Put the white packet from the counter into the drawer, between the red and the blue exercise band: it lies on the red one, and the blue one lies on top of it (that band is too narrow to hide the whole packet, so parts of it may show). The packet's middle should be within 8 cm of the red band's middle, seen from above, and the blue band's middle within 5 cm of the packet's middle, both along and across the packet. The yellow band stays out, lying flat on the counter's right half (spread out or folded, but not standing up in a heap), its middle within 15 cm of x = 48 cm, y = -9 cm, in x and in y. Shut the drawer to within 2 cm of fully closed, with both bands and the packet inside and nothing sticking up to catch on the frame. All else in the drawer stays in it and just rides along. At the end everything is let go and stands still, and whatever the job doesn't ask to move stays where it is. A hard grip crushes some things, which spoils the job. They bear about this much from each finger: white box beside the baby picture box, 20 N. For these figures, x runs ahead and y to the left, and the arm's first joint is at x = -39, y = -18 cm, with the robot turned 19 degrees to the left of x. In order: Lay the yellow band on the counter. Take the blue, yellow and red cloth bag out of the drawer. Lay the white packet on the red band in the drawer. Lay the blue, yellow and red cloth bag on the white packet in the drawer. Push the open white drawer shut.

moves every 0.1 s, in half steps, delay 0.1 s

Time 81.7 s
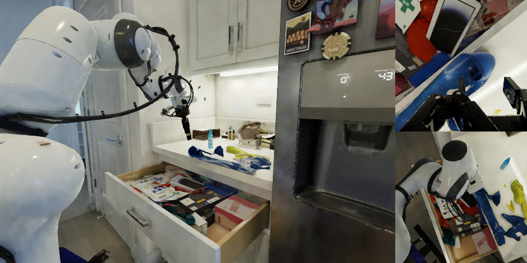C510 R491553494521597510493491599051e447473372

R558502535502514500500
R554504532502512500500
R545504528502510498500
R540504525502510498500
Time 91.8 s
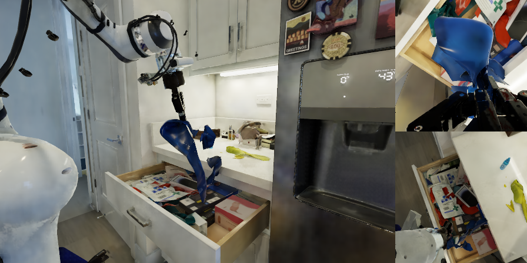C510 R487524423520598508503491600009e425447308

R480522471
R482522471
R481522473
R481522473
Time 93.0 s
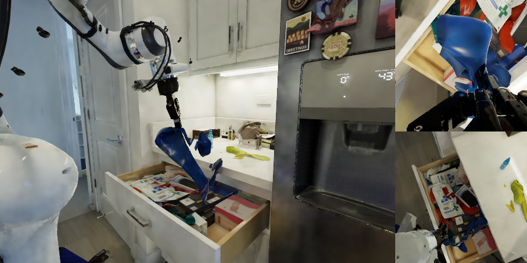C510 R483528419521597509503490600009e423448304

R498500491
hold
hold
R503500505
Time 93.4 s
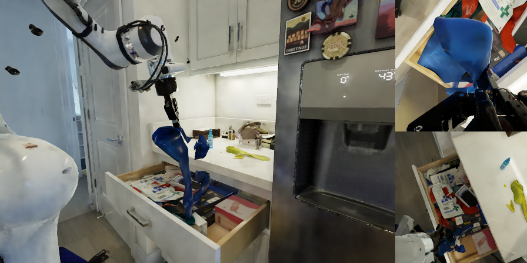C510 R482528418521597510502490599009e422448302

R503500505
R503500505
R503500505
R503500505
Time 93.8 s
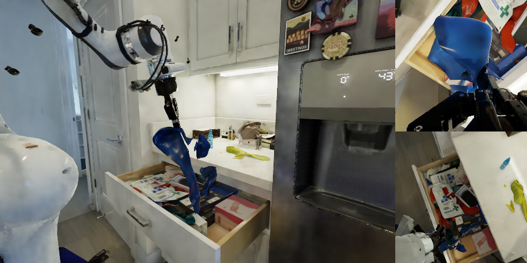C510 R483528418521597510502490599009e422448302

R503502505
R501502504
R501500504
R501500504
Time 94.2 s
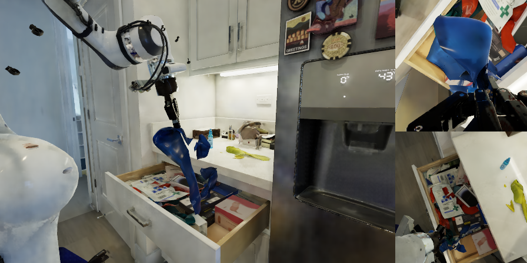C510 R483529418521597510502490599009e422448302

R501498504
R502496502
R502496502
hold
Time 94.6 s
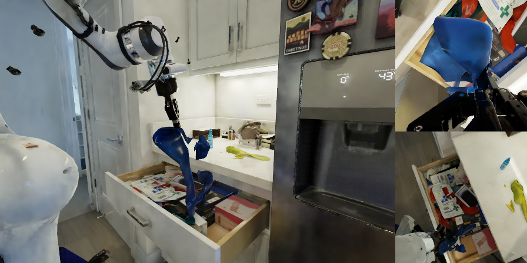C510 R483528418521597510502490599009e422448302

hold
hold
hold
hold
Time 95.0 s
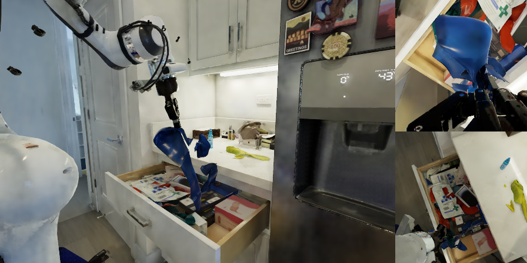C510 R483528419521597510502490599009e422448302

hold
hold
hold
hold
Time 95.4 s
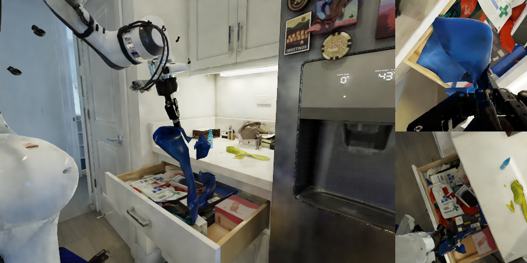C510 R483528419521597510502490599009e422448302

hold
hold
hold
hold
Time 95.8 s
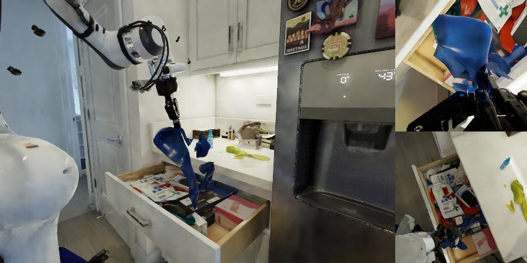C510 R483528419521597510502490599009e422448302

hold
hold
hold
hold
